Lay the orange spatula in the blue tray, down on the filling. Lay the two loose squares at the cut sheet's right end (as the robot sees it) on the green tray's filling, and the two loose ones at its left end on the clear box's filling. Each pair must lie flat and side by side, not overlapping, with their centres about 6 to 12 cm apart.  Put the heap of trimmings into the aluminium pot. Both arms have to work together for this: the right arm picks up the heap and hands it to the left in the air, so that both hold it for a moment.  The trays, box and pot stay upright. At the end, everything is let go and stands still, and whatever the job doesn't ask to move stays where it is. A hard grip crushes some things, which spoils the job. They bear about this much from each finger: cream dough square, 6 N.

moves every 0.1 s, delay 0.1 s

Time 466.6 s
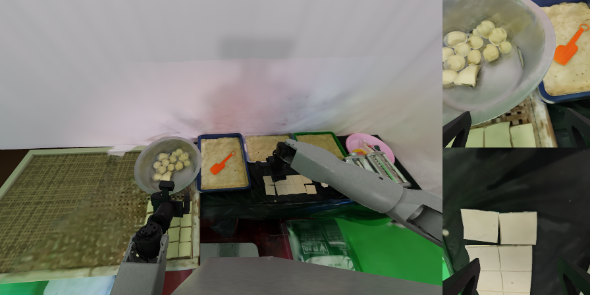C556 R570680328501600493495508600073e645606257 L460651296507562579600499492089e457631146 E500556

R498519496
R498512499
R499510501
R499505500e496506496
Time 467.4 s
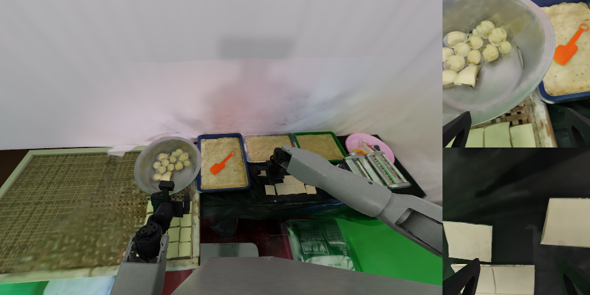C556 R570690327501600493495507600073e642611255 L460651296507562579600499492089e457631146 E500556

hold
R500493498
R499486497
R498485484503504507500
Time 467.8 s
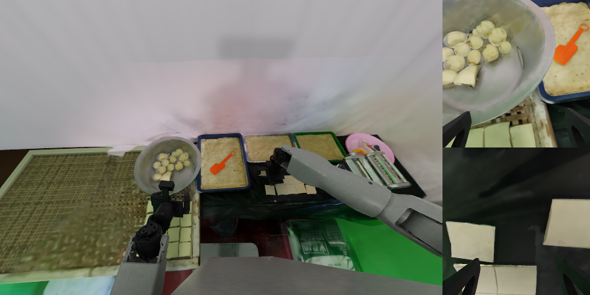C556 R569689326501600492494508599073e643611254 L460651296507562579600499492089e457631146 E500556

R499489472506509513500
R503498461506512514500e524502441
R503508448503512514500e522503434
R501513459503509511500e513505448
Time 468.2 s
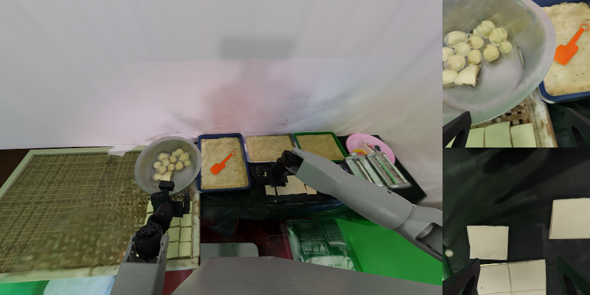C556 R569685321488599499502502600073e648610244 L460651296507562579600499492089e457631146 E500556

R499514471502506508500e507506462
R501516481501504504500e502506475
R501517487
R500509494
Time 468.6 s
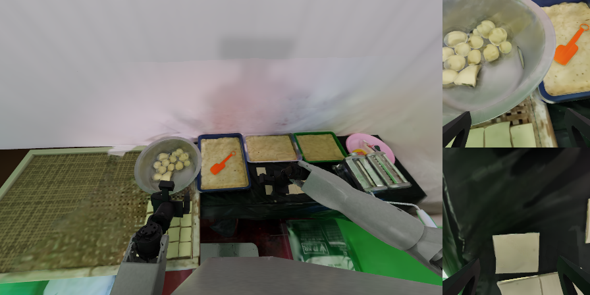C556 R569690312480598501508500600073e650613233 L460651296507562579600499492089e457631146 E500556

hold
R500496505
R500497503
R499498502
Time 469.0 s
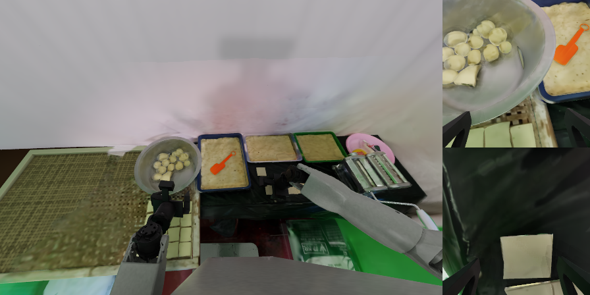C556 R569692311480598500509501600073e650613232 L460651296507562579600499492089e457631146 E500556

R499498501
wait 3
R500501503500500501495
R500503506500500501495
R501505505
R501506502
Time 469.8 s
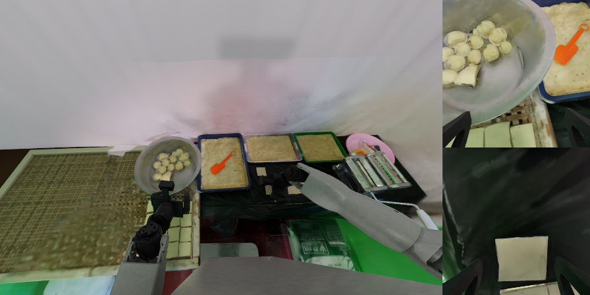C556 R569692312480598501508501600069e650614232 L460651296507562579600499492089e457631146 E500556

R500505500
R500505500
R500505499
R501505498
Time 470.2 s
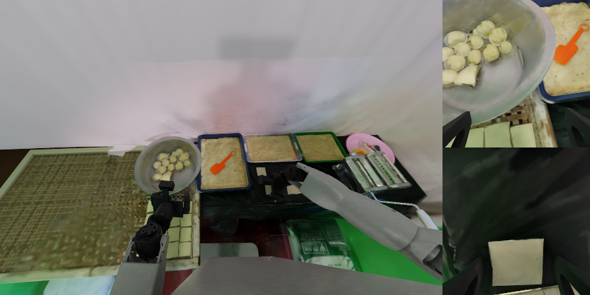C556 R569694313479598501509500600069e649615233 L460651296507562579600499492089e457631146 E500556

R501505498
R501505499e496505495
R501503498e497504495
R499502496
